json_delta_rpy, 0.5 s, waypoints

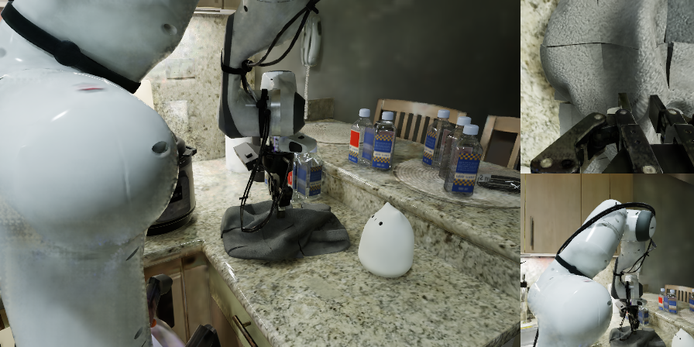R 529 250 296, 0 -2 -100, 47 88 -2, 24. Camera -62 -302 706, 64 68 -35, 72 -69 0

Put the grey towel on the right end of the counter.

{"arm": {"position": {"x": -2.9, "y": -0.8, "z": 169.8}, "rotation": {"roll": 1.0, "pitch": 0.6, "yaw": 0.0}, "grip": 0.00}}
